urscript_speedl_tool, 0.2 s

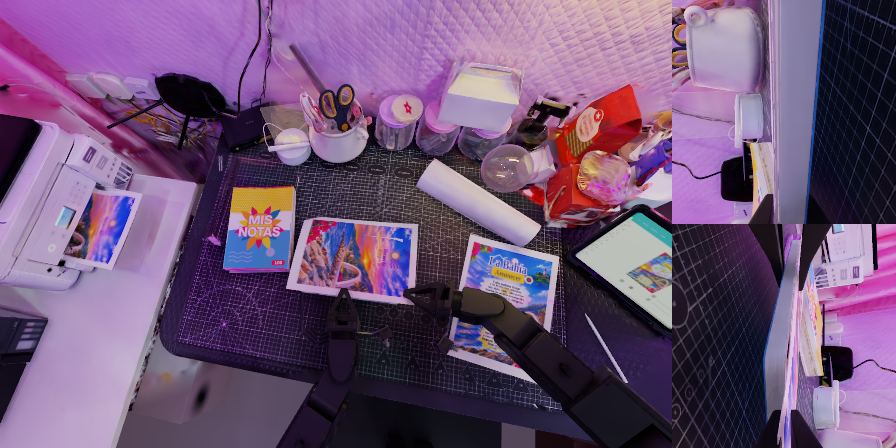R 105 764 87, -95 19 23, -14 -96 23, 4. L -40 777 90, 2 22 98, 4 97 -22, 12. Camera 828, -7 94 32, 100 8 0

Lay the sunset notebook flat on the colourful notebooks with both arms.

speedl(in_tool([0.002, -0.002, 0.002, -0.03, -0.02, 0.04]), a=5) # right
rq_move(255) # right
speedl(in_tool([-0.001, 0.010, -0.003, -0.04, 0.00, 0.02]), a=5) # left
rq_move(255) # left
